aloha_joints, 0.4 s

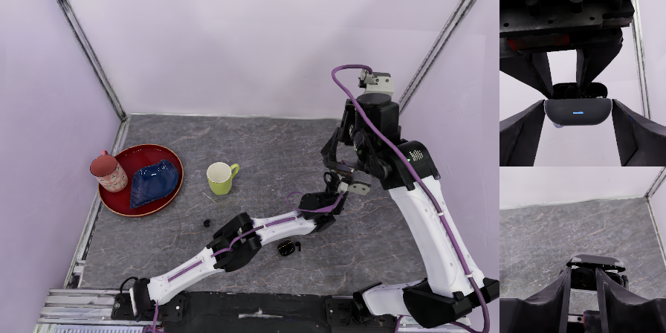R joints 22 82 104 -49 27 13, 373 -220 401, 91 -10 -41, -11 -99 1, 25. L joints -65 157 136 81 -27 49, 360 -231 372, 60 -21 77, -20 -97 -11, 68. Camera -101 24 939, 54 0 -84, 2 -100 1
[-1.138, 2.736, 2.365, 1.417, -0.475, 0.850, 0.82, 0.386, 1.433, 1.809, -0.860, 0.479, 0.224, 0.30]

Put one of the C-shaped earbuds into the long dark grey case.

[-1.139, 2.728, 2.352, 1.418, -0.473, 0.848, 0.54, 0.383, 1.402, 1.749, -0.802, 0.460, 0.214, 0.22]
